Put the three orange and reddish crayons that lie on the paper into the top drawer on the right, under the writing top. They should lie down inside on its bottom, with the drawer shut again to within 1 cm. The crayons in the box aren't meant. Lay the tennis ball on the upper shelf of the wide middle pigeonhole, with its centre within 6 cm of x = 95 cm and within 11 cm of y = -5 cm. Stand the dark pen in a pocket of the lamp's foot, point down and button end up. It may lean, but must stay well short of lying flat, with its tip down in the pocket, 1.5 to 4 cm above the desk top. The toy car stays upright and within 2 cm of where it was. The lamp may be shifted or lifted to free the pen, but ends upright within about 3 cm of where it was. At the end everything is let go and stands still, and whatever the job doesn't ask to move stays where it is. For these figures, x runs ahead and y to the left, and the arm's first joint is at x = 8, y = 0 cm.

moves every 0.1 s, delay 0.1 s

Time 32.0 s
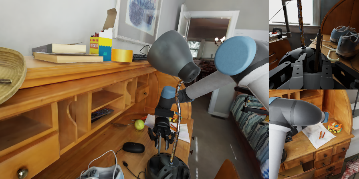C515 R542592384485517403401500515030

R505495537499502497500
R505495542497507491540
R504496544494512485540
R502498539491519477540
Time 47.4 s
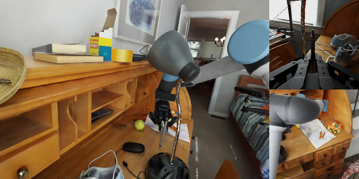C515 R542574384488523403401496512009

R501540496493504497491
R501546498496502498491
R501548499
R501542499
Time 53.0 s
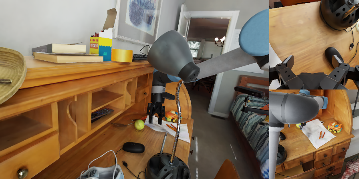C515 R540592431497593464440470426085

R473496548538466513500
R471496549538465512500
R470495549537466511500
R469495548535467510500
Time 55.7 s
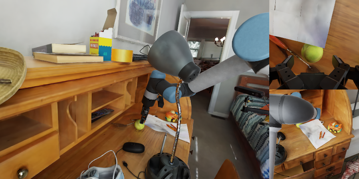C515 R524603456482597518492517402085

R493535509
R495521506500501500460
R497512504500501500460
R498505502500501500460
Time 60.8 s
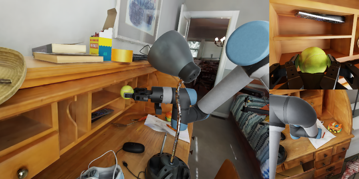C515 R497547414400505503497500400060

R448505502
R441504502
R436503503
R438503503
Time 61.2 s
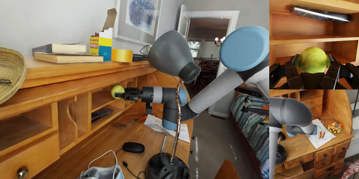C515 R484548414400505503497500400060

R442503503
R454503502
R465503501
R478503501
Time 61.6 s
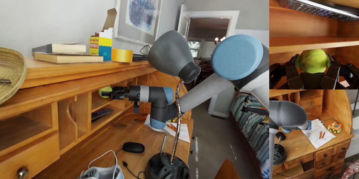C515 R472548415400505503497500400060

R487503501
R493503501
R497503501
R498502501
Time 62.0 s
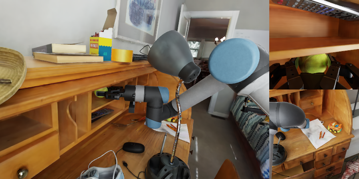C515 R468549415400505503497500400060

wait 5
R501501500
hold
R501502500
R501503500
R501504500
R501504500
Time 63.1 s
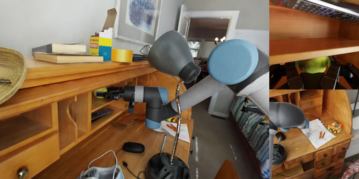C515 R468550415400505503497500400060

R501504500
R501504500
R500505500
R500505500
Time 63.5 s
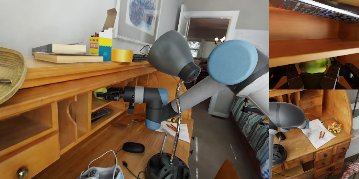C515 R468550415400505503497500400060

R500500500
hold
R499499500
R499499500
R499499500500500500516
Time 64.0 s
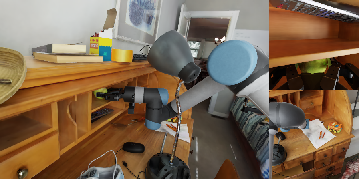C515 R468550415400505503497500400060

R500499500500500500516
R500499500500500500516
R500499500500500500516
R500499500500500500516
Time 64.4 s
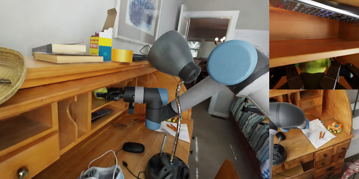C515 R468550415400505503497500400075

hold
hold
hold
hold
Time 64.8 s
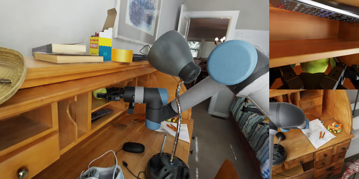C515 R468550415400505503497500400076

hold
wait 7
R507500500
R514500500
R532500499
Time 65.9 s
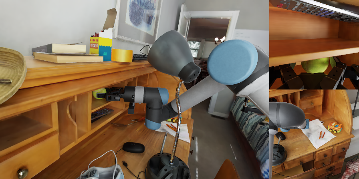C515 R469550415400505503497500400076

R548499499
R564498498
R575498497
R582502499500501498466
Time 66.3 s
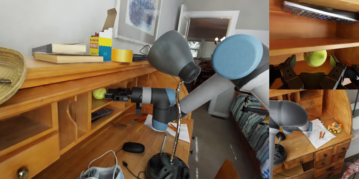C515 R481550414400505503497500400076

R587507500499502497466
R590517504497504493466
R592526507495506490490
R594535510493507486477
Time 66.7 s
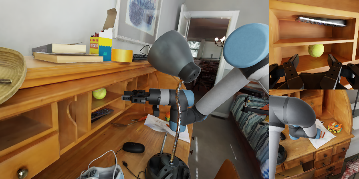C515 R502552415401509505495498400050

R595541511492509484492
R596545512491509483500
R596547512491510483500
R596548512491509483500
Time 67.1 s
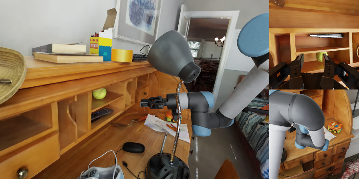C515 R525562419403523512487493401042

R596548512491509484500
R597548512490509484500
R597548512490508485500
R597548512490507486500
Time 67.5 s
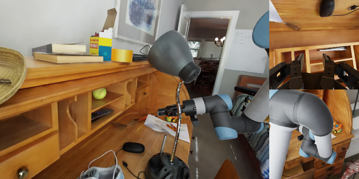C515 R548574422409537517477488403042

R596549512490507487500
R596549513490506488500
R595550513490505488500
R595550514489505489500
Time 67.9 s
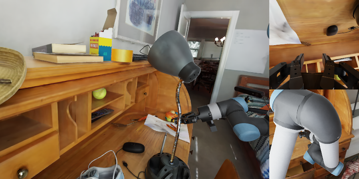C515 R571585426415549518470483406042

R594551515489504489500
R592554517489504489500
R589557518489503489500
R582563524488502489500
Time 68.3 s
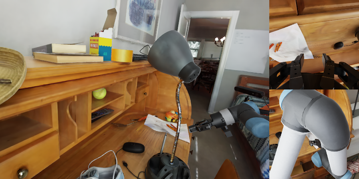C515 R594598431420558517465478409042

R575568528488501490500
R561573534487500490500
R549576537487499491500
R535567534489498493500
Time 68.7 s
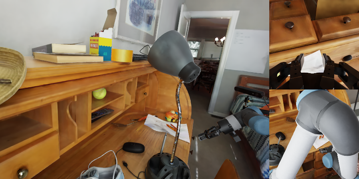C515 R611614438426566511462473412042

R524557529491498494500
R515540520494498496500
R509526512496499498500
R504515506
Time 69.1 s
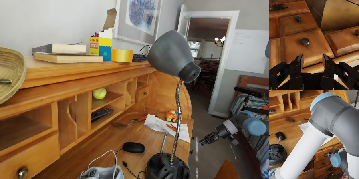C515 R616626445429570506462468413042

R502509503
R501506501
R500504500
R500503500
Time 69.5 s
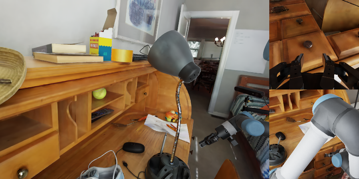C515 R617627445429570505462468413042

R500502500
hold
hold
hold
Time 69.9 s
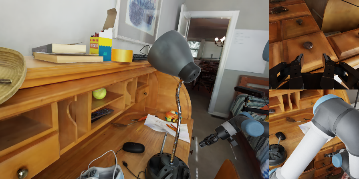C515 R617628445429570504462467413042

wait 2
R498504501
R497509502
R493521504
R489531505
R486537506
R483539506
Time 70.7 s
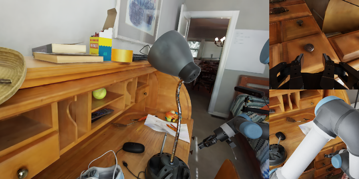C515 R615633446429571504462467413042

R482534505
R482528504
R485521503
R487515502
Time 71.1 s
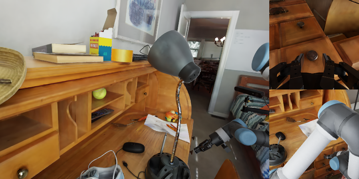C515 R611641447429571504462467413042

R491509502
R494505501
R497502501
R498501501
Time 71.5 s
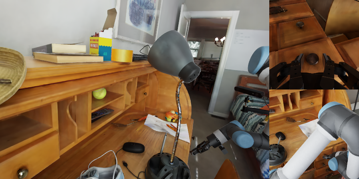C515 R609644447429571504462467413042

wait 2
R500500501
R500500501
R501500501
hold
R501500501500500500460
R501500500500500500460
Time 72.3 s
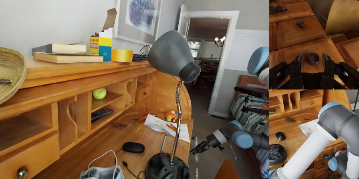C515 R609644448429570505462468413042

R500501500500500500460
hold
R500501500500500500469
R502498497500500499471
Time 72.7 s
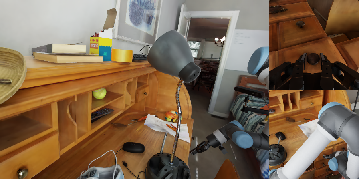C515 R609644448429570505462468413029

R501498498500500499471
R501498498500500499471
R501498498
R501498498
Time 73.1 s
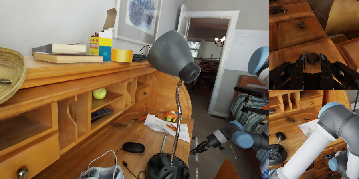C515 R609644448429571505462468413029

R500498498
R500498499
R500498499
R500498499
R500498499
R500498499
R500498499
R500498499
R500498499
R500498499
R502498497
R505498496
R515498492
R524498488
R537498482
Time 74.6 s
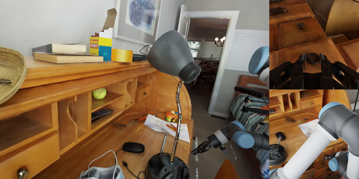C515 R611644447430571505462468413029

R547498477
R555498474
R560498472
R562498470
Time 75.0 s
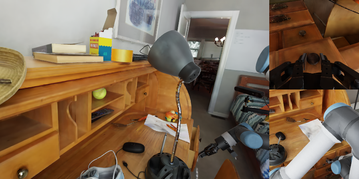C515 R623644442430571505462468413029

R564498470
R562498470
R561498471
R551498476
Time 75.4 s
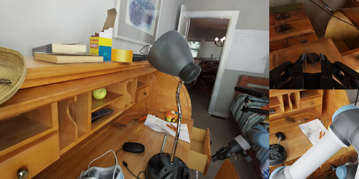C515 R638644435430571505462468413029

R541498480
R527498486
R516498491
R509498495
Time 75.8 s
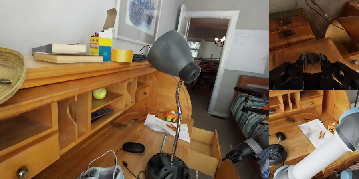C515 R647644431430571505462468413029

R504498497
R502498498
R501498498
R500498498
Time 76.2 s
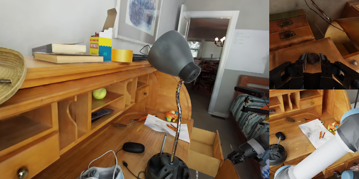C515 R649644430430571505462468413029

R500498499
R500498499500500500515
R500498499500500500515
R500497499500500500515
R500497499500500500515
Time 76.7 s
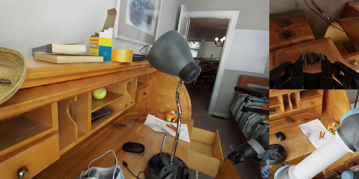C515 R649644430429571505462468413031

R500497499500500500514
R500497499
R504494499
R507491499
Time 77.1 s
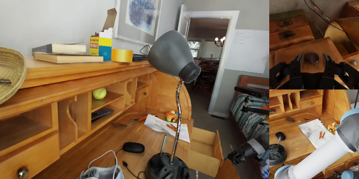C515 R649643430429571505462468413044

R514478498500501498511
R519465497500503496511
R516446498500507490511
R511431499501510486511
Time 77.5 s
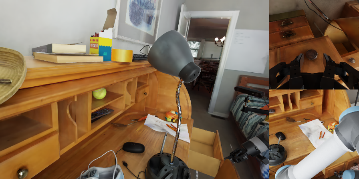C515 R652637430431572506460469414052

R492425506501514482500
R475423513501516479500
R453433523500517479500
R437443532499517479500
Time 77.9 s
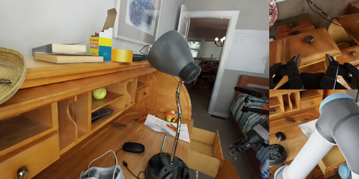C515 R650619431444582513446476419055

R425456539497517480500
R417466544496516481500
R412474549495515482500
R410478551495513483500
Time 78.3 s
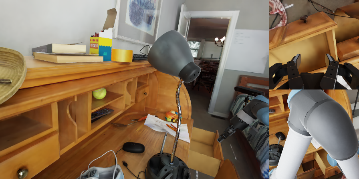C515 R632609440461590516432484428055

R408481553494513484500
R408484554494512484500
R407486553493512485500
R407488553493512485500
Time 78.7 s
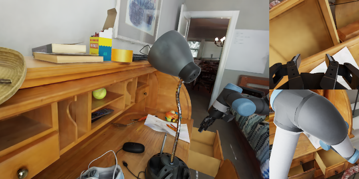C515 R610605453475596515424490436055

R410489551493511485500
R412490549493511485500
R427492541494509488500
R440494533495507490500
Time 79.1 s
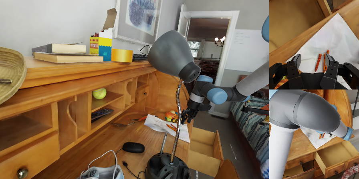C515 R589601465488599511417496444055

R460497521497505493500
R475499513498503496500
R486501507499502498500
R493502503
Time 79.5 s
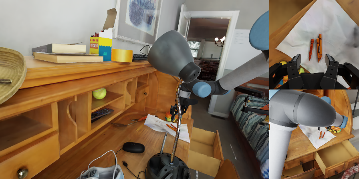C515 R580600470494599509415499448055

R496503502
R497503501
R498503501
R499503500
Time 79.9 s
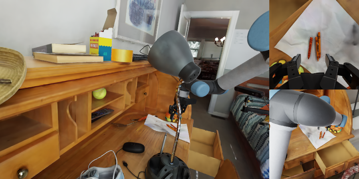C515 R579600471494599509414499448055

hold
hold
hold
hold
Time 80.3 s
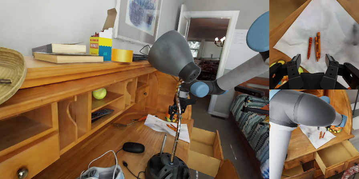C515 R579601471494599508414499448055

hold
R501503503499502499464
R501506506497504498464
R502514512494508497464
R503521517492511496490
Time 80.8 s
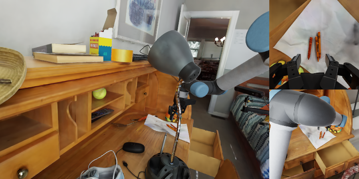C515 R579602472495600507413500450044

R503526517492512496475
R503528516493511496490
R502526512495508497500
R502524508497505498500
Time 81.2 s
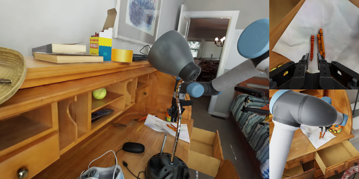C515 R580608475499600501409500458019

R502519504498503499500
R501514502
R501509502
R501505502
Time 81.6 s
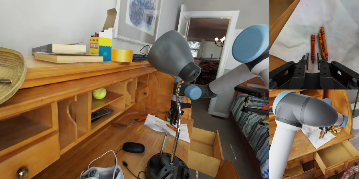C515 R580612476500600500408500460019

R501502502
hold
hold
hold
hold
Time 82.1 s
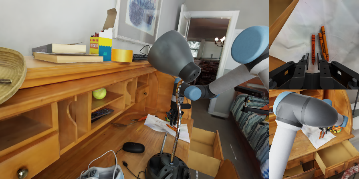C515 R580613476500600500408500460019

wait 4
R500501499
R500502499
hold
hold
R500501499500500500481
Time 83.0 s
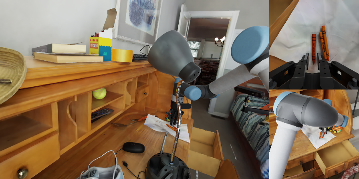C515 R580613477500600500408500460019

R500501499500500500481
R500501499500500500481
hold
R500500499500500500492
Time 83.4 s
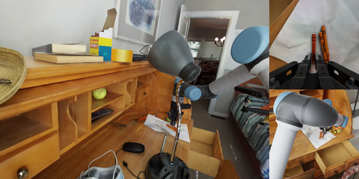C515 R580613477500600500408500461002

hold
R500496500
R500492500
R500484500
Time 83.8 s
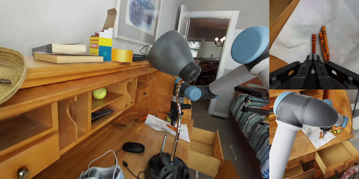C515 R580613476500600500408500461002

R499476500
R499473501
R499473502
R499478502
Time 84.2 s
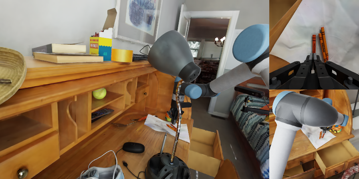C515 R580610476500600499408500461002

R499484502
R499488502
R499491502
R499492502
